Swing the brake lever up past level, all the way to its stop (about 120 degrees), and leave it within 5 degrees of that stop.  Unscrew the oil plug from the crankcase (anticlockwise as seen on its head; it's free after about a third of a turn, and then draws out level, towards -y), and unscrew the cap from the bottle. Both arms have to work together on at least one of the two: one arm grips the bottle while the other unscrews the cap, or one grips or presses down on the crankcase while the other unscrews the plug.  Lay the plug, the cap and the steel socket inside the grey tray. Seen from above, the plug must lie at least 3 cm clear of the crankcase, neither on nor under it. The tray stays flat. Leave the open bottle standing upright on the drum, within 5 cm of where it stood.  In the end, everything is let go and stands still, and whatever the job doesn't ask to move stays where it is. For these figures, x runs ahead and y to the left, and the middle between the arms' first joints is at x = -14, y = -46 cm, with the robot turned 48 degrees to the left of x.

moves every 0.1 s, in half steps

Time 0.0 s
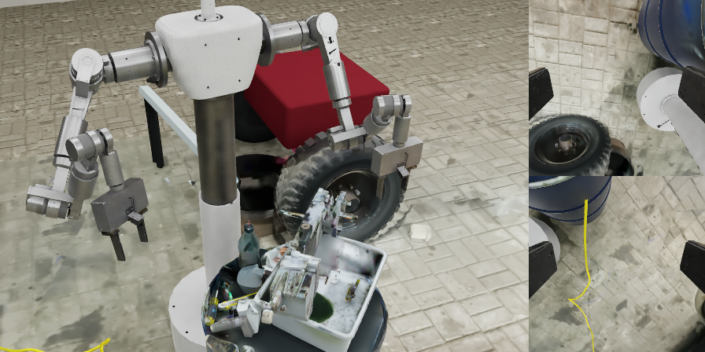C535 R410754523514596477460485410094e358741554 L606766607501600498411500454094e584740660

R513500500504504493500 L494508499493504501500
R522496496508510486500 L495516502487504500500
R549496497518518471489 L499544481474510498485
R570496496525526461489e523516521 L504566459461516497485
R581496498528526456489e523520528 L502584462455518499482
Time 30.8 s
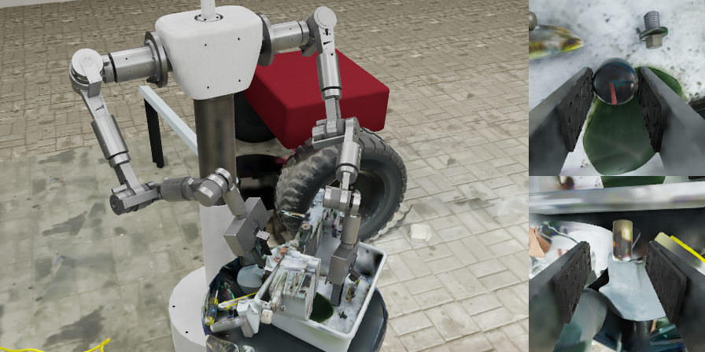C535 R501788549537593497458514410040e408748581 L554811529487596474461471413031e567715625

Re492498489 L498514499e498486490
Re492498489 L498506499500500500514e504488493
L500500500500500500514
hold
hold
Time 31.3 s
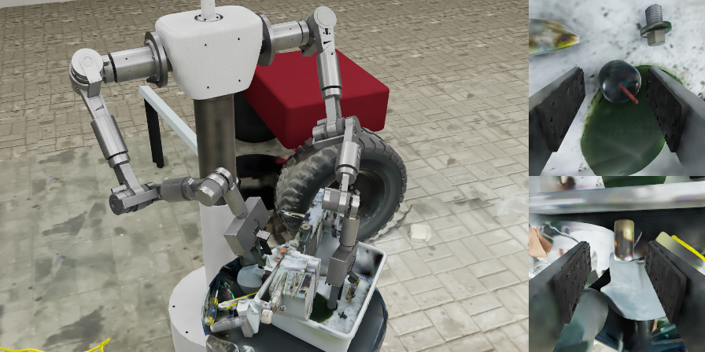C535 R501788549537593497458514411040e408748580 L553813529487596474460471413044e567713624

hold
hold
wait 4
R503506499502500501500 L502492501
R504514497503500504500 L503486504
R505528496504498509500 L503470506
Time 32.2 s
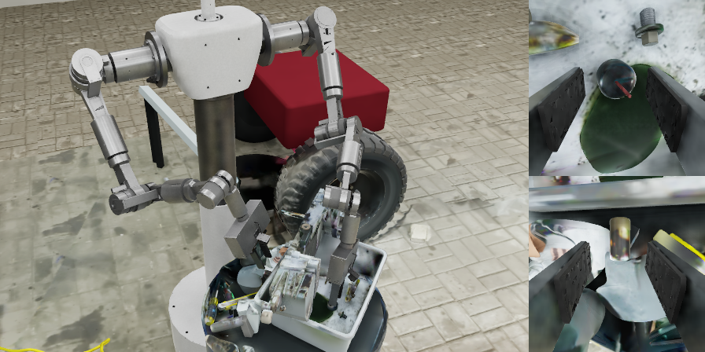C535 R501791548534594499457514411040e409747579 L553809529486596474461471413044e569714625

R509538496505498512500 L504452509
R511536497504498509500 L509428509
R511536497503498506500 L510408507
R510532498503500504495 L510388507
R509526500499500502495 L509372505
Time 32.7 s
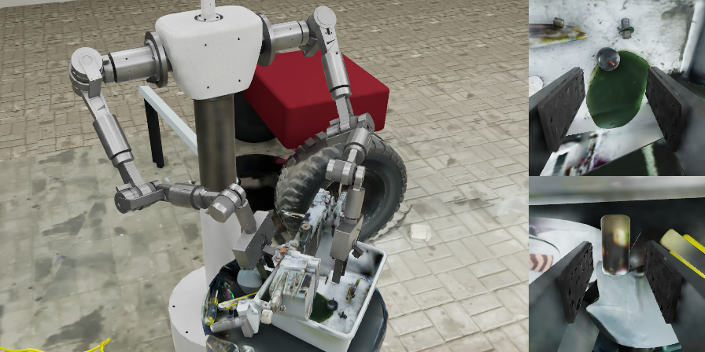C535 R503800548528596502457515411036e413745577 L555786531487596475461471413044e579712628

R509522500 L509370505
R509520500e498496490 L507370504501498498500
R505516498e496496486 L498370508504494497507
R504510497 L489370512505490498507
R501504498500500500464 L480372516508486498509
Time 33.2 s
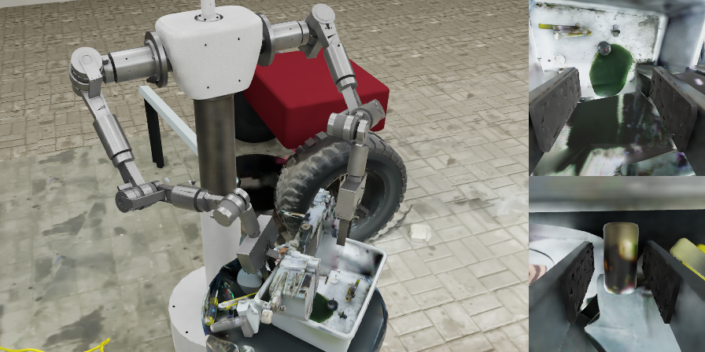C535 R506804548528596502458514410029e413744577 L555751535490597478466476409053e583698623

R500500500500500500464 L471372521511482497507
R500500500500500500478 L464380521511482497508e457436461
R500500500500500500478 L459390521511484497506e453438466
R500500500500500500478 L449422523508488498500
L442450524505490498500
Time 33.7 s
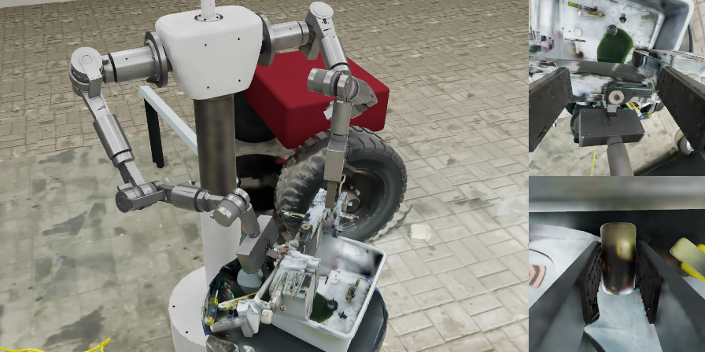C535 R506804548528596502458514410023e413744577 L544724541495599486481485403064e574683614

R499494502 L452474518504494500500
R496486503 L467488512
R487466507e488500484 L484496505
R476450510e483500482
R469430511502502496490
